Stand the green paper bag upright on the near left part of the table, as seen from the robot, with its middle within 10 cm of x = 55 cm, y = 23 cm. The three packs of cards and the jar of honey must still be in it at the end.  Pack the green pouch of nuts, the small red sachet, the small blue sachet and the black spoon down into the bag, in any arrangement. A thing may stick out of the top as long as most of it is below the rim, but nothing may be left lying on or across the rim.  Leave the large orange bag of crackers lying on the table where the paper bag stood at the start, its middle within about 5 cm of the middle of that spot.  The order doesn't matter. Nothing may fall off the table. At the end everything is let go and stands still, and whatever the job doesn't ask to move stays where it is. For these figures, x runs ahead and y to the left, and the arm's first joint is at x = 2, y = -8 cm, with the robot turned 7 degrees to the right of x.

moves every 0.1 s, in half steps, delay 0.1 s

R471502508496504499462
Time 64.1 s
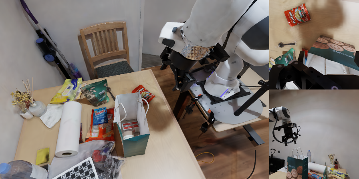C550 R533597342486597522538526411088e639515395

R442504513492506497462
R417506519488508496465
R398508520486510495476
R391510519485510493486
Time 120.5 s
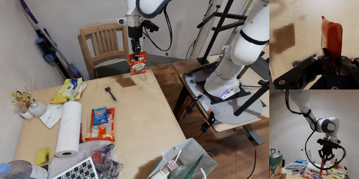C550 R503622405503598478522478405011e613517402

R492404377508492499490
R494406374508494499490
R498408369508494499490
R506424381507494498490
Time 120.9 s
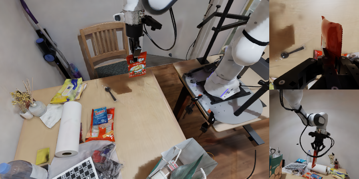C550 R502608385502599484526484405011e618516397

R513438396506494499490
R517448409504494498490
R515464441502496497490
R521468440502496497490
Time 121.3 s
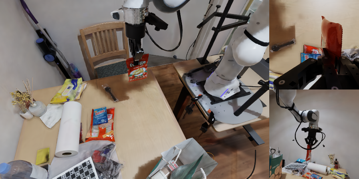C550 R503600370500599487529488405011e621516394

R526470434504496495490
R531468421504494495490
R527470432504494495490
R533472432504496498490
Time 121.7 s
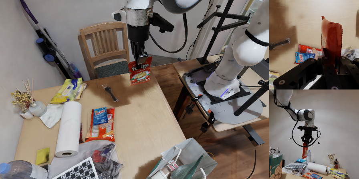C550 R506597359501599490530490405011e623516392

R538474431504496498490
R544474423504496498490
R540476435504496495490
R542476433505496496490
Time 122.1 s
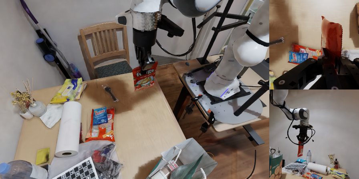C550 R511594348500600492532493406011e625516390

R541476431505496496490
R544476423504494498490
R539478437502494497490
R540478435502496497490
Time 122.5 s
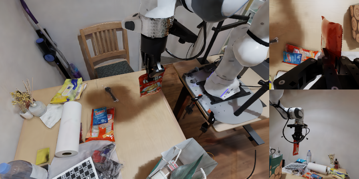C550 R517592337499600495534495406011e627516388

R542476433504496495490
R545476426505496496490
R536478437504496495490
R539482434504494495490
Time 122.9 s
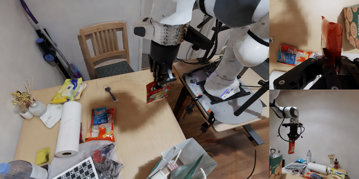C550 R523590327499600498535498406011e628516387

R540484429502492494490
R543484422502490494490
R534486433499492494490
R536488431499490494490
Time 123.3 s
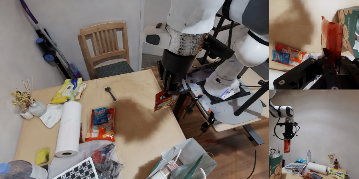C550 R528588319498600499538500407011e629516386

R538490428499486494490
R543492419499484492490
R537492433499486492490
R537492430499486492490
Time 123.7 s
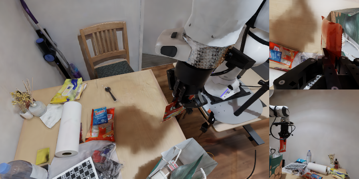C550 R534588308497600500543501410011e628516385

R539494427499486492490
R545494419499484492490
R538494431499486492490
R537506433501486493490
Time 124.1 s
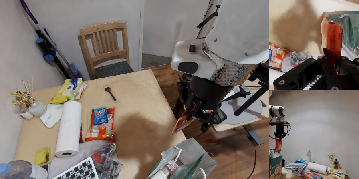C550 R540588298498600500549501413011e625517384

R537520433501486493490
R540532425501484493490
R531526438501486493490
R516544454501492496490
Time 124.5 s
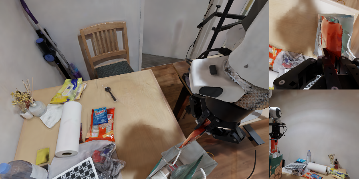C550 R548591288498600502556503417011e621517383

R502564468501496498490
R497584475503498500490
R498578480
R501584486501498498490
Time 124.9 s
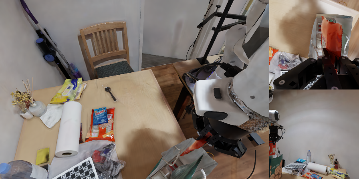C550 R548600286497600505557506418011e616519382

R499588489502498501490
R499598492503498502490
R505590496
R513610503507500498490
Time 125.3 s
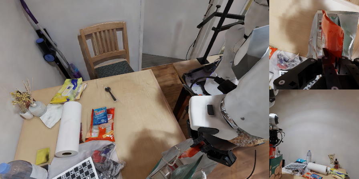C550 R546608284492600505557509418011e612520381

R517628508508500496490
R515636509510500497490
R515620509508500496490
R514604505506500495490
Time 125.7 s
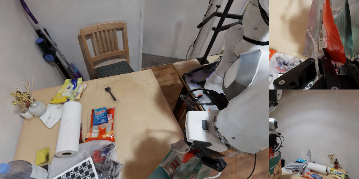C550 R547622284491599509557513419011e608522379

R510586503505500496490
R507574501
R509564502504500498490
R509556502
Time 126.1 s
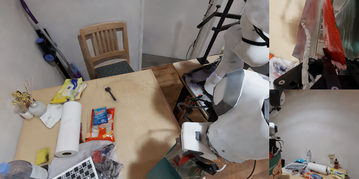C550 R547630284491599511557514419011e603524378

R510548503
R510544503504500498490
R507538501
R507538498
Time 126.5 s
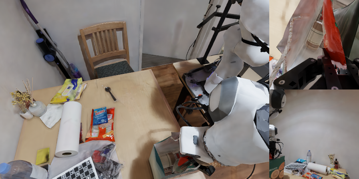C550 R547636285491599513557516419011e601525377

R507538498
R507534498
R507530498
R508530499
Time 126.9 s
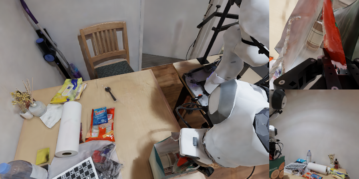C550 R547637285490599513557516419011e600526377

R508530499
R508530499
R508528499
R510528500
R510526500
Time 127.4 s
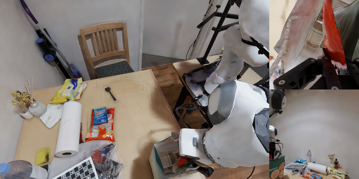C550 R547637285490599513557516419011e600526376

R510526500
R506518499502500497518
R500508500502500497518
R500508500502500497517
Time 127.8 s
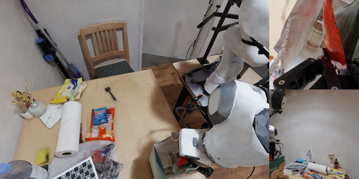C550 R546637285489599513557517419021e600526376

R506508499501500496507
R508470499
R508432499
R508394499
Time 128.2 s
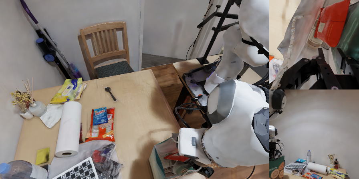C550 R545636285489599513556517419028e602525377

R509364502
R509352507495496491500
R511352516488492483500
R507356523482490478500
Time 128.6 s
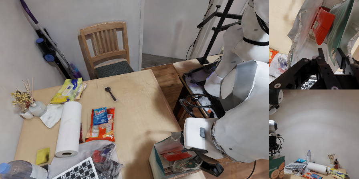C550 R545617283491599509555513418028e608522379

R505360526478490476500
R506400522485490481500
R511440516491492485500
R515474509497492490500
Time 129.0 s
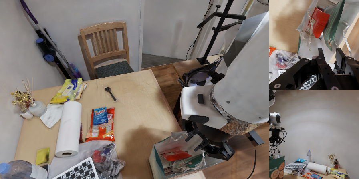C550 R544602286497600500557502418028e615519382

R519490505499494492500
R516492505499494492500
R516492505499494492500
R511492506501494493500
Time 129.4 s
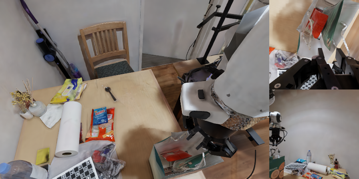C550 R545601286499600499559500419028e617518382

R505490506
R500492503
R499492502
R498496499
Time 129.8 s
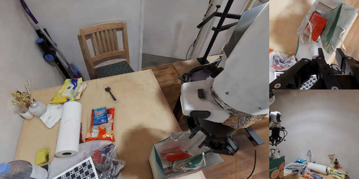C550 R546600287501600500560499420028e617518382

hold
hold
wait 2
R489508527500494500500
R480514555500488500500
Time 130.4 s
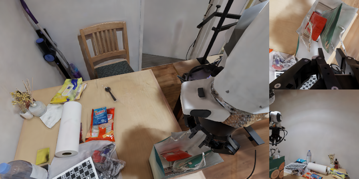C550 R546599287501600499560499420028e617518383

R472520582500482500500
R477518576500486503500
R476520580501484506500
R477522581499482507500
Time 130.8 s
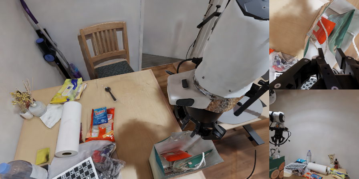C550 R542601296504600500566497425028e619517384

R474526589499480507500
R478524571498484509500
R472526572498484509500
R470530575497482508500
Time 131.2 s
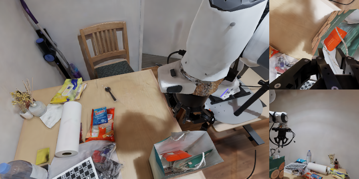C550 R539603307504600501573497432028e624516386

R466534583497480508500
R470530568497484508500
R467534568500482510518
R467536568503480512518
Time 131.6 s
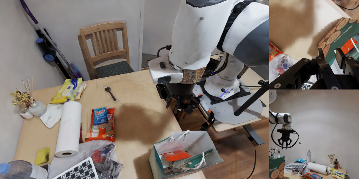C550 R534606318504600501579497439030e627516387

R461542576505476514515
R467536565505480514505
R462540569509478515500
R458544571513476515500
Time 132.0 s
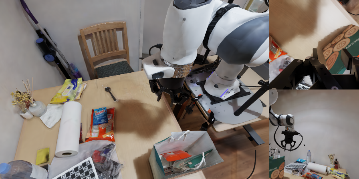C550 R530611327503600502585499447047e628516388

R453550577515472517500
R461542561512478514500
R459546559510478513500
R455550561511474511500
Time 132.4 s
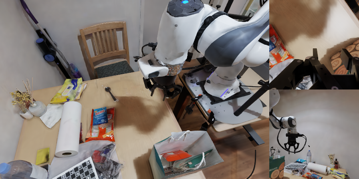C550 R525616339498600509590506458046e627516388

R449556566513472513500
R456548550510478510500
R456552550510476510500
R452554552513474510500
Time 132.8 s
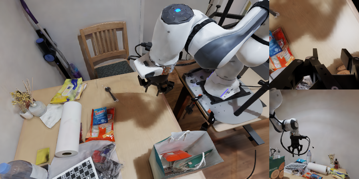C550 R520621347494599514594510467046e625516389

R448560561514470511500
R456552547511476509500
R454556546509474507500
R452558546512472507500
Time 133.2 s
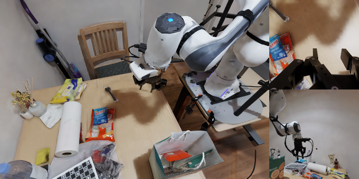C550 R514627356490598520597514478046e621516390

R445564551514470508500
R455556538511476506500
R453562534511474506500
R449566534511472506500
